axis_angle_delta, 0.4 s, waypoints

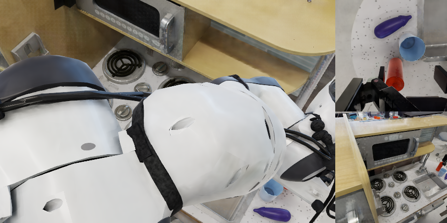R 622 -351 124, 0 0 -100, 3 100 0, 74. Camera 222 -305 911, 41 30 -86, 59 -81 0

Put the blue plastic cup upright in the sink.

position: -1.5 1.0 1.0; rotation: -0.04 0.07 1.00 4.0; gripper: 7.4
